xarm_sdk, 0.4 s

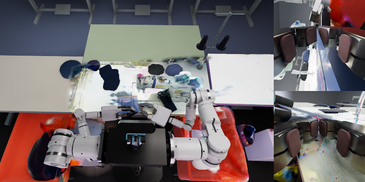R 425 -10 22, 47 87 -14, 88 -47 0, 17. L 360 27 58, 15 -98 -12, -30 7 -95, 13. Camera -129 -10 1393, 46 2 -89, 2 -100 -1
right.set_servo_cartesian([425.5, -10.1, 22.0, -179.6, -82.0, 61.5])
right.set_gripper_position(143)
left.set_servo_cartesian([360.0, 26.9, 57.6, -97.4, -16.6, -168.9])
left.set_gripper_position(111)

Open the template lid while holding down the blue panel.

right.set_servo_cartesian([426.9, -5.4, 22.0, -179.4, -81.9, 61.2])
left.set_servo_cartesian([360.0, 26.9, 57.6, -97.4, -16.7, -168.9])
left.set_gripper_position(105)
